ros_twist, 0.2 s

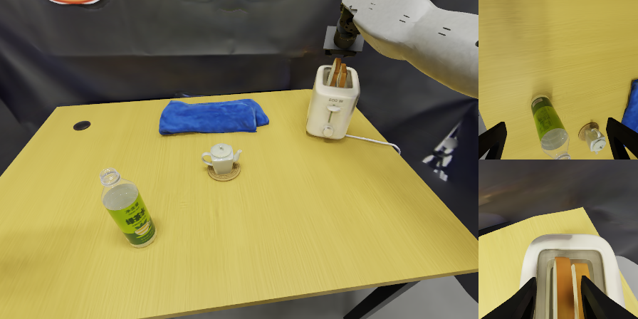R 900 -317 230, 66 -26 -70, -36 -93 1, 38. L 419 419 278, 33 0 -94, 94 -1 33, 86. Base. Head -5 44. Camera 162 55 508, 72 -6 -69, -8 -100 -1

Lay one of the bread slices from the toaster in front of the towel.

right_twist: {linear: {x: -0.001, y: -0.012, z: -0.088}, angular: {x: -0.04, y: 0.09, z: 0.00}}
right_gripper: {position: 0.022}
left_twist: {linear: {x: 0.000, y: 0.000, z: 0.000}, angular: {x: 0.00, y: 0.00, z: 0.00}}
left_gripper: {position: 0.087}
cmd_vel: {linear: {x: 0.000, y: 0.000}, angular: {z: 0.00}}
head: {pan: 0.00, tilt: 0.00}
